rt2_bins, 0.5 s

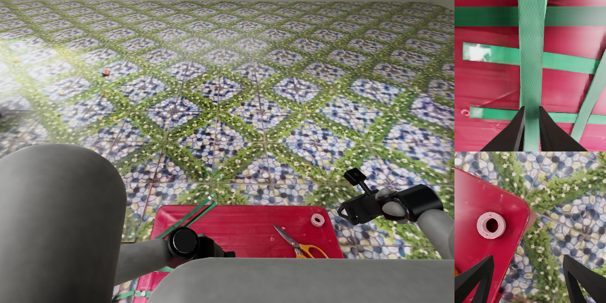R 425 -317 103, 40 17 -90, 41 -91 1, 66. L 243 90 45, 0 1 -100, -13 99 1, 12. Base. Camera 63 60 733, 69 1 -72, 1 -100 0

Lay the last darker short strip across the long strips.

0 128 128 128 128 128 128 69 128 182 131 126 128 116 234 128 128 128
